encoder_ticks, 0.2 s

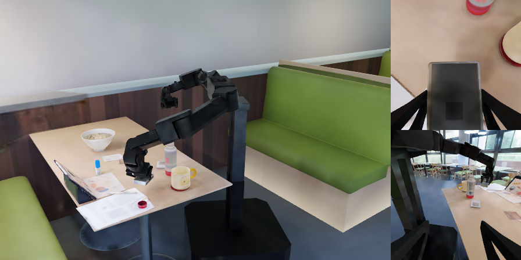R joints -51 80 68 -94 -7 74 -75, 374 -318 228, -16 99 -2, 99 16 0, 70. L joints 82 -51 -107 62 -28 -63 65, 549 382 79, -23 -50 -83, -91 42 0, 69. Torso joints 100. Base. Camera 473 1933 879, -11 -93 -34, -99 11 0
1465,2959,2825,982,1971,2885,1195,70,2986,1467,832,2749,1730,1326,2791,69,100,0,0,2048

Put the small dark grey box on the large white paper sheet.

1465,2959,2825,982,1971,2885,1195,72,2968,1451,882,2725,1801,1274,2713,55,100,0,0,2048
